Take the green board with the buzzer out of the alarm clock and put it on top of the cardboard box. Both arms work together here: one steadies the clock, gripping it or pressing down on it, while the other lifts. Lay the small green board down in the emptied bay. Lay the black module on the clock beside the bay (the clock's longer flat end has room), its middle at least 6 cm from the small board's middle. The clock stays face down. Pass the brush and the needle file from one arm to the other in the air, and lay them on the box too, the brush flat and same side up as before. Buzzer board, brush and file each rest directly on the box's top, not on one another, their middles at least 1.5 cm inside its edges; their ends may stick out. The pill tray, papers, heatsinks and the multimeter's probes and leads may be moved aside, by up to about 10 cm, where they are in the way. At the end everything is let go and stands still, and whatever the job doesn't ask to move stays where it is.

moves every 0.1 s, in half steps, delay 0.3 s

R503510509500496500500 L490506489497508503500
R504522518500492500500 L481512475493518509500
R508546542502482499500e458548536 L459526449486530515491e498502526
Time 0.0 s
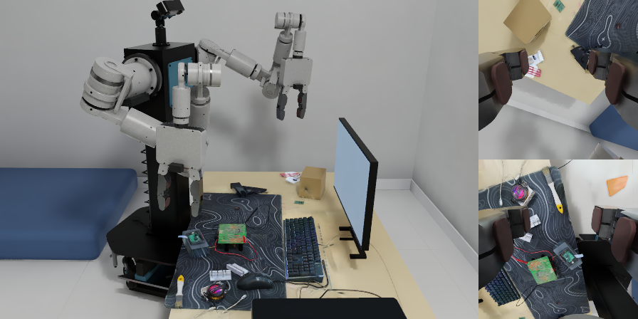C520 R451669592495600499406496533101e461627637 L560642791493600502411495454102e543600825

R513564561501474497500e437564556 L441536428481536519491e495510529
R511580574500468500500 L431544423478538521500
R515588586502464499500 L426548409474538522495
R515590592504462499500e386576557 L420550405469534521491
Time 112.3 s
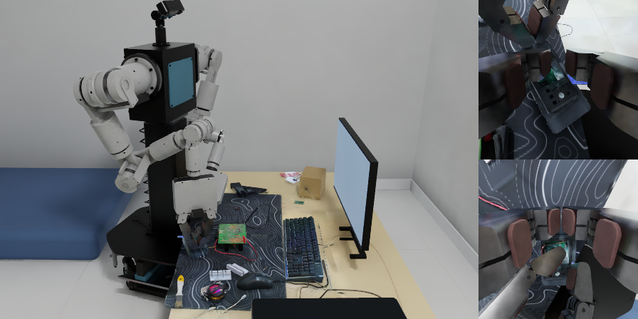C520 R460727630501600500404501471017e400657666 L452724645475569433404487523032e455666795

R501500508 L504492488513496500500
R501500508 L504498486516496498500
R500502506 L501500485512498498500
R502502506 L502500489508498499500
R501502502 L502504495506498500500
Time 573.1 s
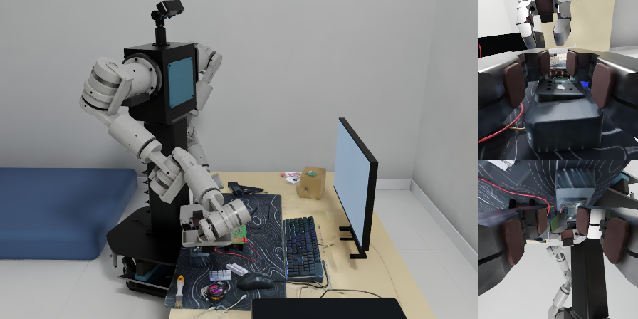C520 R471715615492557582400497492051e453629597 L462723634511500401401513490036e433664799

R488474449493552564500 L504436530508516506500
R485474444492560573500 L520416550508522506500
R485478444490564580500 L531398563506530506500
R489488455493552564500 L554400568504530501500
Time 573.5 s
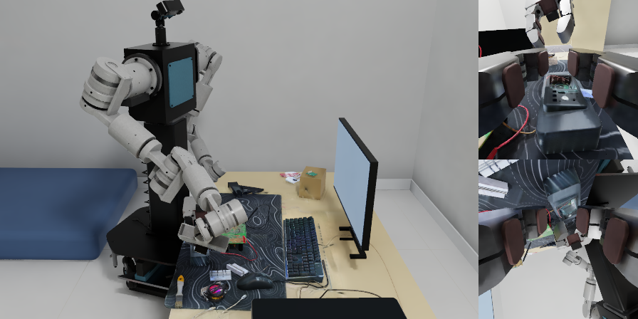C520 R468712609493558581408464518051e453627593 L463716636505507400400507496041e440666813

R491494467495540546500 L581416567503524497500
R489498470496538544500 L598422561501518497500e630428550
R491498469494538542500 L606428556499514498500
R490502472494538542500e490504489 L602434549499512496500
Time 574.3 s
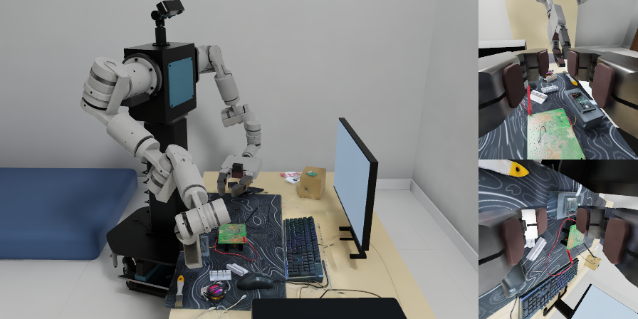C520 R464709593499562578494422562051e451623584 L490681660475510404403502526040e505650843

R489512474495538540500 L505498502
R489514474496540542500
R488514477496540542500e485508488
R484522467494554555500e483510487 Le488510496
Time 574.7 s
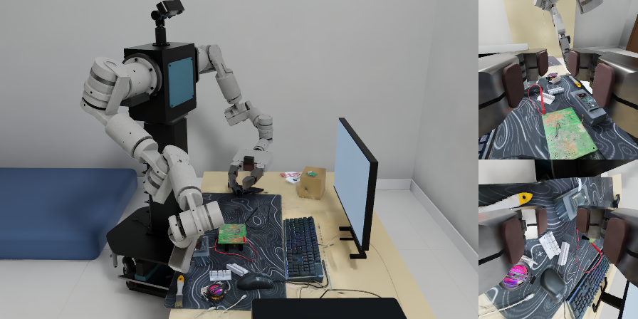C520 R460711588500565576537429560051e449623581 L499676663472510404404503528041e508647845

R474534456493568570500 Le486512496
R475534454492570568500
R478534455492566562500
R481528464494554549500
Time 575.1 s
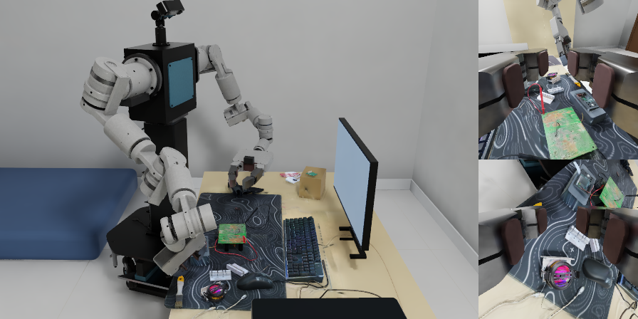C520 R458715581502569573581456540051e447623579 L499676664472510404404503528040e508648845

R484520472495544540500
R491510486497524520500
R497502497499506504500
hold
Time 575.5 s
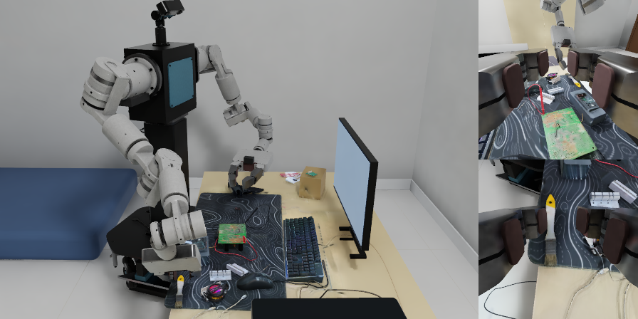C520 R454721573503573568600497498051e445623576 L499676663472510404404503528040e507648845

hold
hold
hold
hold
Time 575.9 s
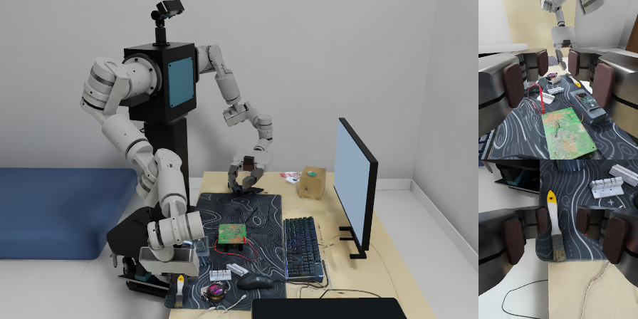C520 R453722571503574567600503492051e444623576 L499676663472510404404503528040e507648845

hold
hold
hold
hold
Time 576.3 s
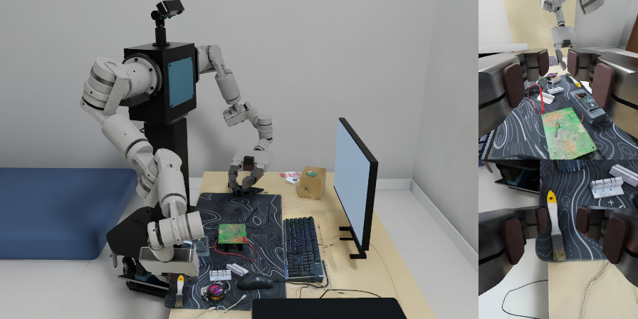C520 R453722571503574567600503492051e444623576 L499676663472510404404503528040e507648845

hold
hold
hold
hold
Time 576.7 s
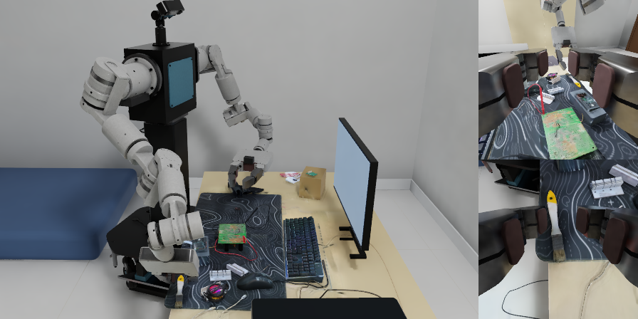C520 R453722571503574567600503492051e444623576 L499676663472510404404503528041e507648845

hold
hold
hold
hold
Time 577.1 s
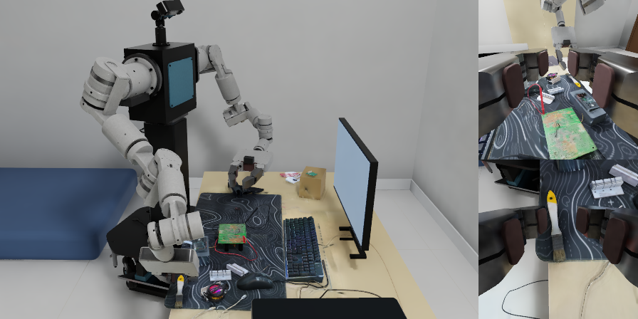C520 R453722571503574567600503492051e444623576 L499676663472510404404503528040e507648845

hold
hold
hold
hold
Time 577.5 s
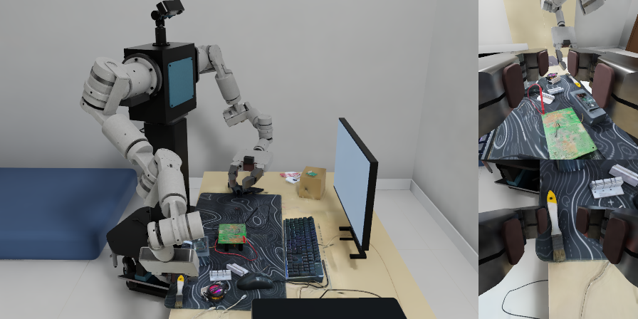C520 R453722571503574567600503492051e444623576 L499676663472510404404503528040e507648845

hold
hold
hold
hold
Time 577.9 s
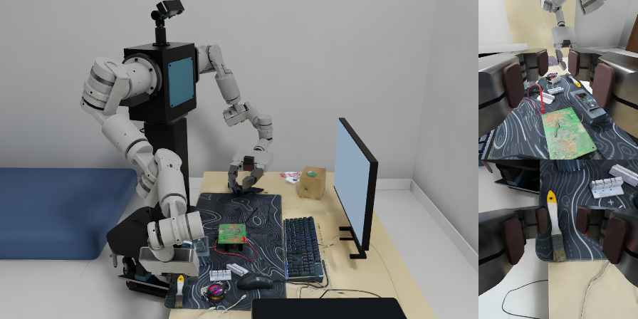C520 R453722571503574567600503492051e444623576 L499676663472510404404503528040e507648845

hold
hold
hold
hold
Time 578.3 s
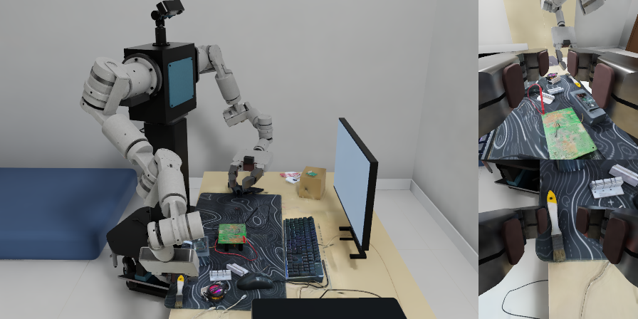C520 R453722571503574567600503492051e444623576 L499676663472510404404503528040e507648845

hold
hold
hold
hold
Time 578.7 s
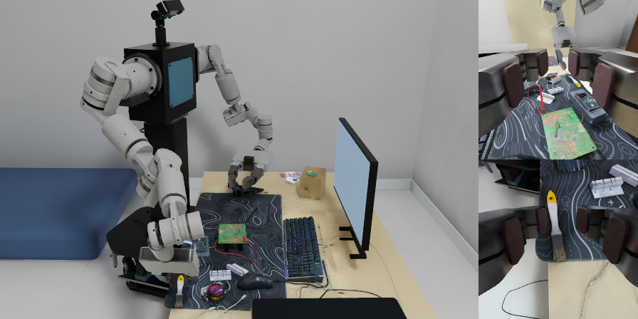C520 R453722571503574567600503492051e444623576 L499676663472510404404503528041e507648845

hold
hold
hold
hold
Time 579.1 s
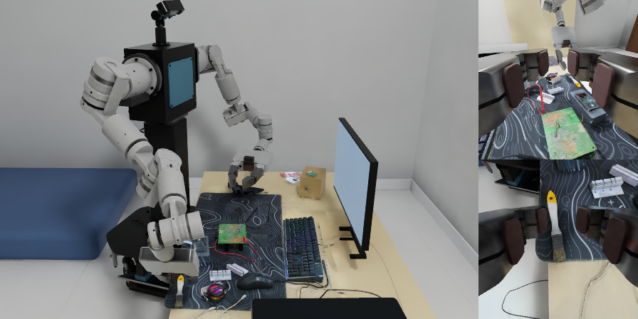C520 R453722571503574567600503492051e444623576 L499676663472510404404503528040e507648845

hold
hold
R498510507502500499495
R496520514504500499495
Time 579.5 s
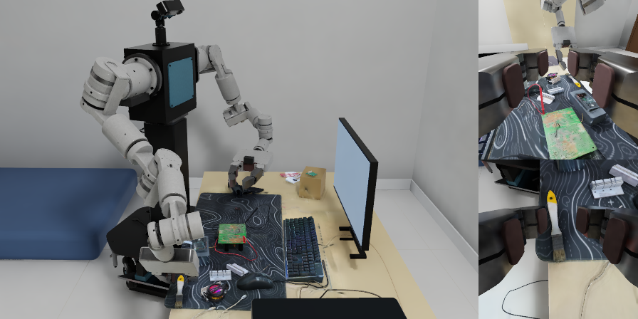C520 R453722571503574567600503492051e444623576 L499676663472510404404503528041e507648845

R492530524508500499496
R489538529511502500494
R488536527508502499500
R490532525508502499500
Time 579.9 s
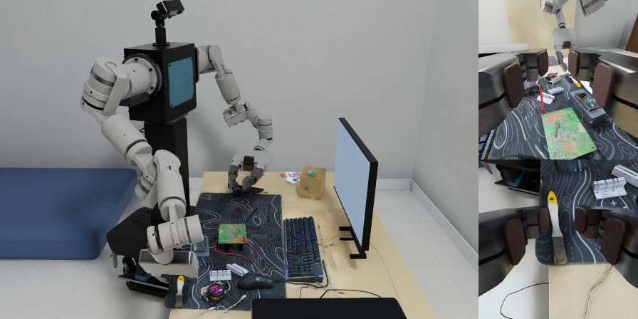C520 R452725574503573569600503492044e443625575 L499676663472510404404503528040e507648845

R495524515
R496516506
R498514501
R500516500
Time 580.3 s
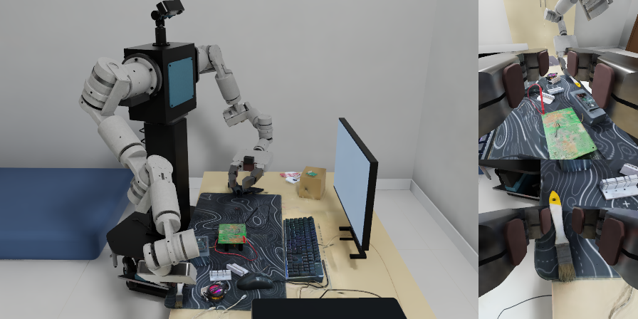C520 R450732579504568573600503491041e437628573 L499676663472510404404503528040e507648845

R500514500
R498512501
R498508501
hold
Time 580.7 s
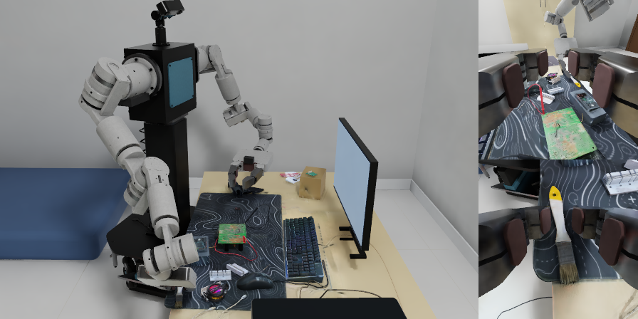C520 R450735579505568573600503491041e435629571 L499676663472510404404503528041e507648845

R500502500
hold
hold
hold
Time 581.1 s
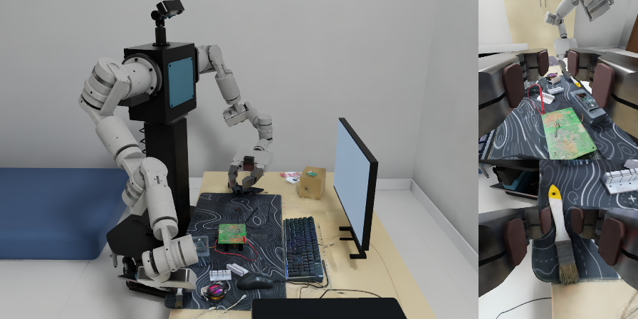C520 R450736579505568573600503490040e434629571 L499676663472510404404503528040e507648845

hold
hold
hold
hold
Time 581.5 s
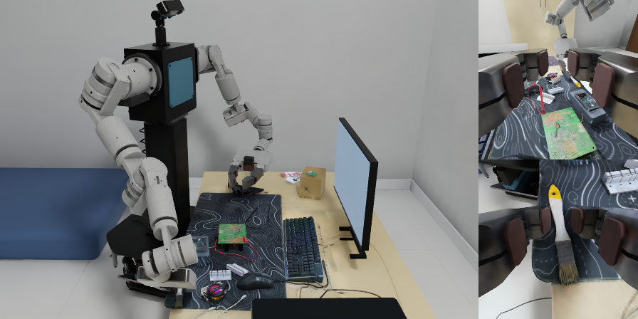C520 R450736579505568573600503490040e434629571 L499676663472510404404503528041e507648845

hold
hold
hold
hold
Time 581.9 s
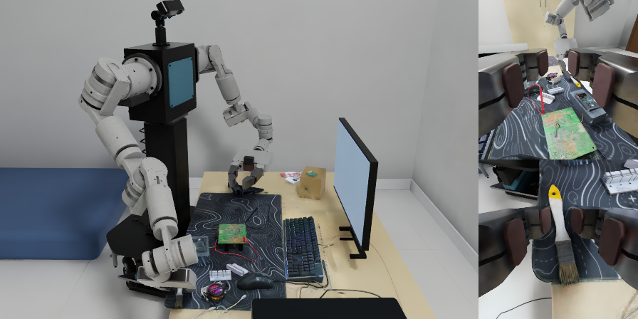C520 R450736579505568573600503490040e434629571 L499676663472510404404503528040e507648845

hold
hold
hold
hold
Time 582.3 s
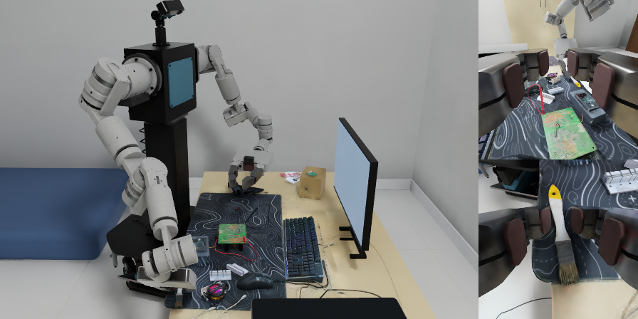C520 R450736579505568573600503490040e434629571 L499676663472510404404503528040e507648845

hold
hold
hold
hold
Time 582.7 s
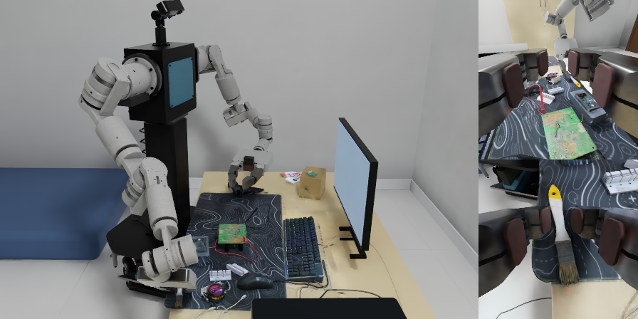C520 R450736579505568573600503490040e434629571 L499676663472510404404503528041e507648845

hold
hold
hold
hold
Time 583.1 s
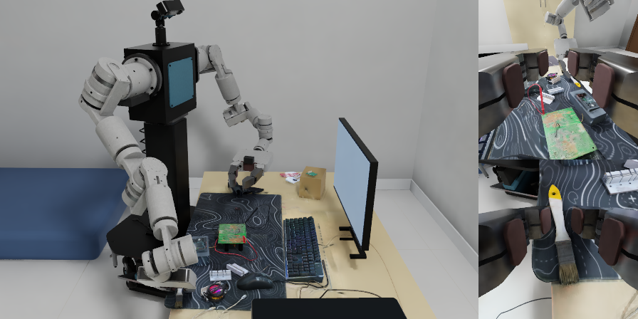C520 R450736579505568573600503490040e434629571 L499676663472510404404503528040e507648845

hold
hold
hold
hold
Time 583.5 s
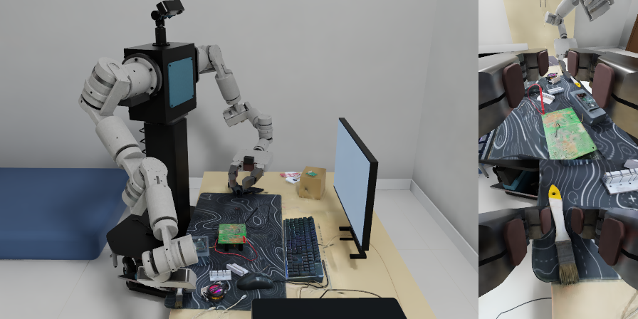C520 R450736579505568573600503490040e434629571 L499676663472510404404503528040e507648845

hold
hold
hold
hold
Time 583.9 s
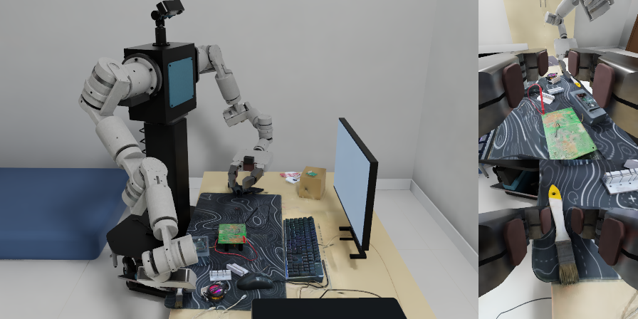C520 R450736579505568573600503490040e434629571 L499676663472510404404503528040e507648845

hold
hold
hold
hold
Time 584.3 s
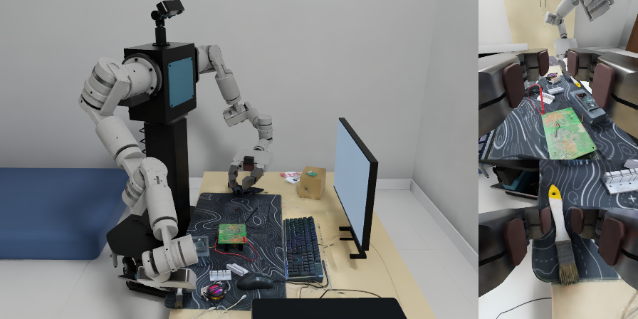C520 R450736579505568573600503490040e434629571 L499676663472510404404503528040e507648845

hold
hold
hold
hold
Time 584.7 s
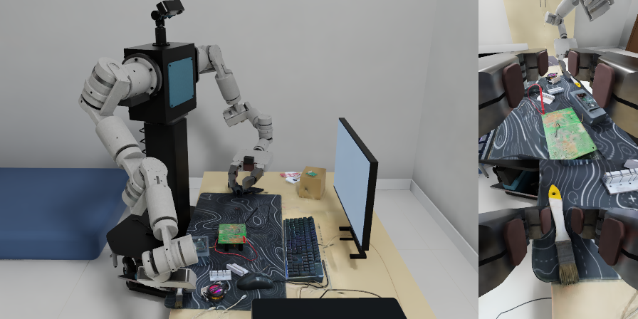C520 R450736579505568573600503490040e434629571 L499676663472510404404503528041e507648845

hold
R500502500500500500490
R500502500500500500490
R499502498
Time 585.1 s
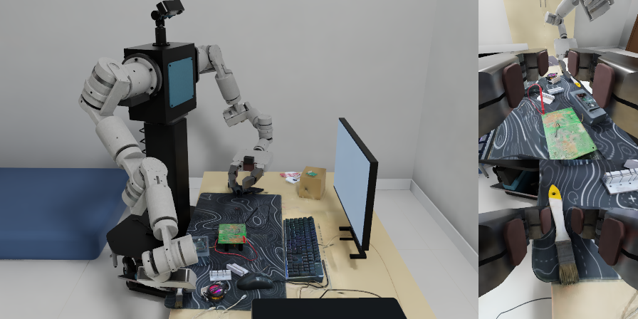C520 R450736579505568573600503490040e434629571 L499676663472510404404503528040e507648845

hold
R500500500500500500494
R500500500500500500494
R500500500500500500492
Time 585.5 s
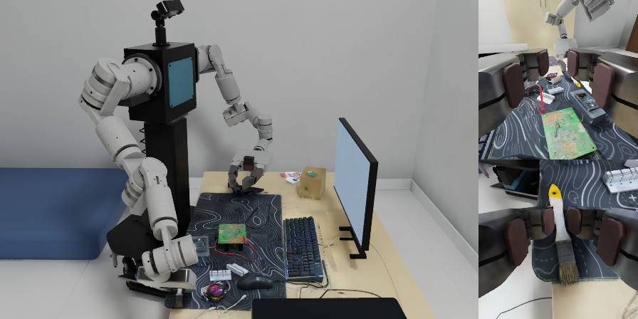C520 R450736579505568573599503490027e434629570 L499676663472510404404503528040e507648845

hold
hold
hold
hold
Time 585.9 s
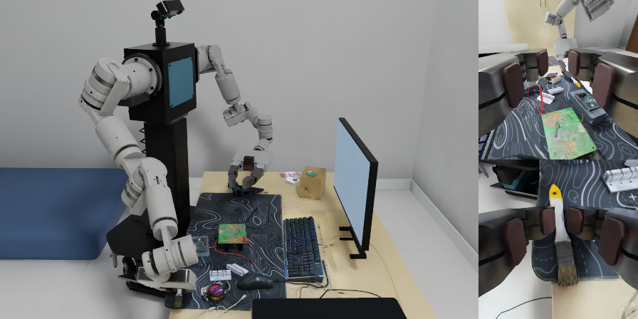C520 R450736579505568573599503490019e434629570 L499676663472510404404503528040e507648845

hold
hold
hold
hold
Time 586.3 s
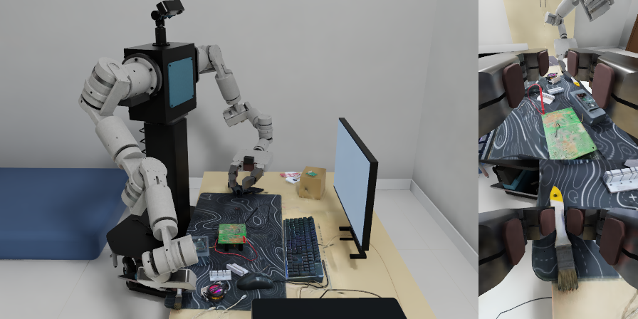C520 R450736579505568573599503490019e434629570 L499676663472510404404503528040e507648845

hold
hold
hold
hold
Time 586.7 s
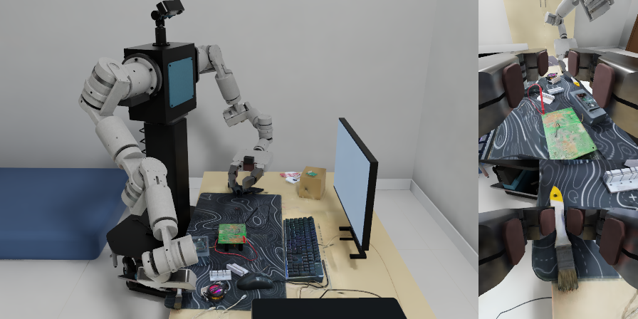C520 R450736579505568573599503490019e434629570 L499676663472510404404503528041e507648845

hold
hold
hold
hold
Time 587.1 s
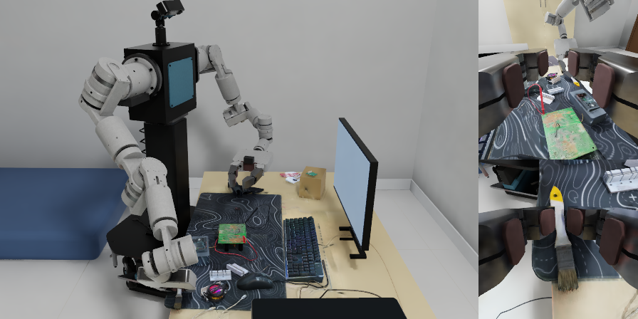C520 R450736579505568573599503490019e434629570 L499676663472510404404503528040e507648845

hold
hold
hold
hold
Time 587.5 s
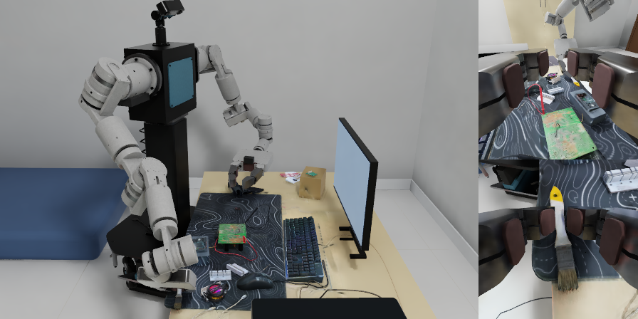C520 R450736579505568573599503490019e434629570 L499676663472510404404503528040e507648845

hold
hold
hold
hold
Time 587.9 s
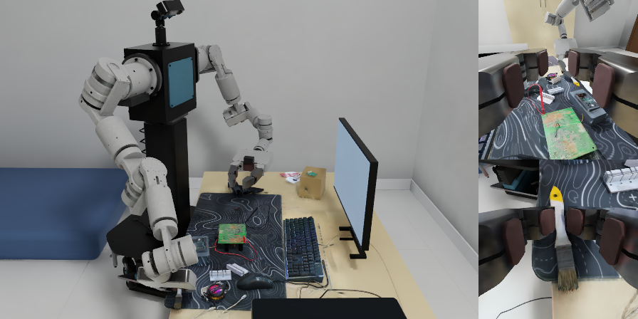C520 R450736579505568573599503490019e434629570 L499676663472510404404503528040e507648845

hold
hold
hold
hold
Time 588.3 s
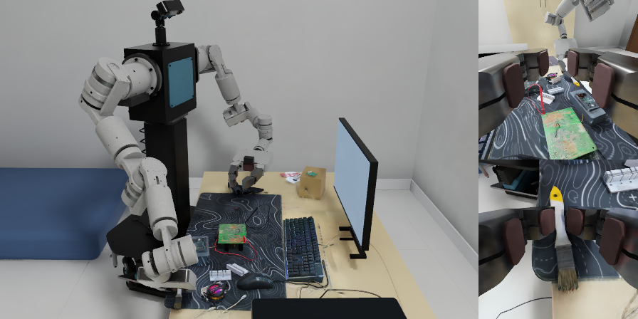C520 R450736579505568573599503490019e434629570 L499676663472510404404503528040e507648845

hold
hold
hold
hold
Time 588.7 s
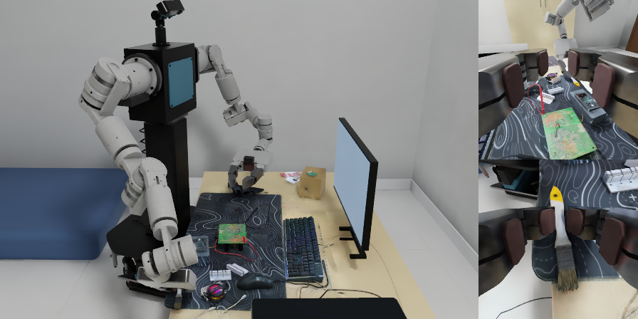C520 R450736579505568573599503490019e434629570 L499676663472510404404503528041e507648845

hold
hold
hold
hold
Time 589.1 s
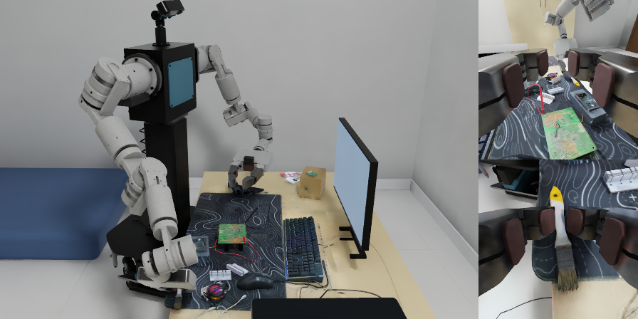C520 R450736579505568573599503490019e434629570 L499676663472510404404503528040e507648845

hold
hold
hold
hold
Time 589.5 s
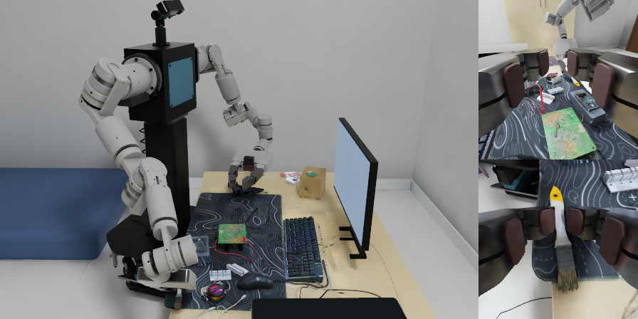C520 R450736579505568573599503490019e434629570 L499676663472510404404503528040e507648845

hold
hold
hold
hold
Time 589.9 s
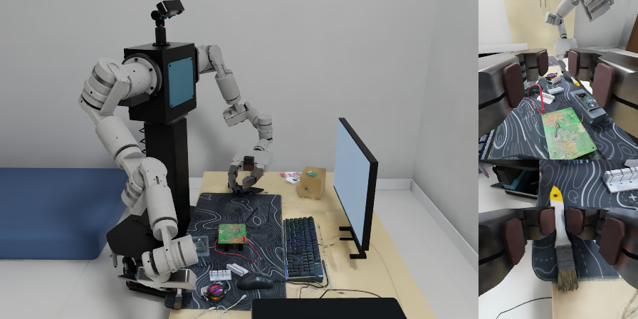C520 R450736579505568573599503490019e434629570 L499676663472510404404503528041e507648845

hold
hold
hold
hold
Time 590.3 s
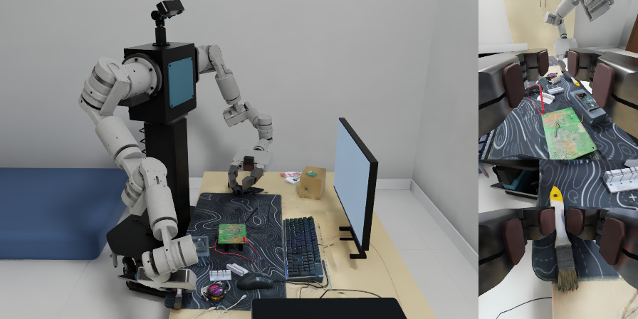C520 R450736579505568573599503490019e434629570 L499676663472510404404503528040e507648845

hold
R500494500
R500488500
R500484500
